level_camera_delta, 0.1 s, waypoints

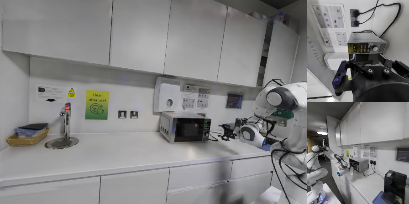R 644 313 1131, -50 7 86, 5 100 -5, 85. Camera 480, 1 9 100, 100 -10 0

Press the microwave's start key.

R501502498501501503502
